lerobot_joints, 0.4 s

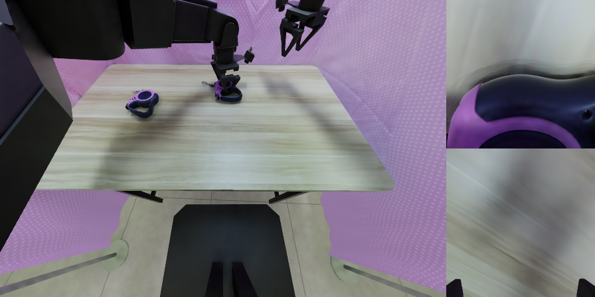R joints -107 25 116 -58 -112 8 83, 701 -202 139, 0 0 -100, 58 -81 0, 67. L joints 94 -4 -116 47 102 -30 -73, 684 16 23, -1 0 -100, -94 -33 1, 86. Torso joints 180. Base. Camera 219 23 327, 50 0 -87, 0 -100 0
{"right_j1.pos": -107.0, "right_j2.pos": 25.2, "right_j3.pos": 116.1, "right_j4.pos": -57.5, "right_j5.pos": -112.2, "right_j6.pos": 8.2, "right_j7.pos": 83.1, "right_grip.pos": 67, "left_j1.pos": 94.4, "left_j2.pos": -4.1, "left_j3.pos": -115.8, "left_j4.pos": 47.1, "left_j5.pos": 102.4, "left_j6.pos": -30.2, "left_j7.pos": -72.8, "left_grip.pos": 86, "t1.pos": 180.0, "forward.pos": 0.0, "left.pos": 0.0, "turn_left.pos": 0.0}

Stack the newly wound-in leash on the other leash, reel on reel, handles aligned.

{"right_j1.pos": -107.0, "right_j2.pos": 25.2, "right_j3.pos": 116.1, "right_j4.pos": -57.5, "right_j5.pos": -112.2, "right_j6.pos": 8.2, "right_j7.pos": 83.1, "right_grip.pos": 68, "left_j1.pos": 93.7, "left_j2.pos": -4.1, "left_j3.pos": -115.8, "left_j4.pos": 47.0, "left_j5.pos": 101.9, "left_j6.pos": -30.2, "left_j7.pos": -72.2, "left_grip.pos": 87, "t1.pos": 180.0, "forward.pos": 0.0, "left.pos": 0.0, "turn_left.pos": 0.0}
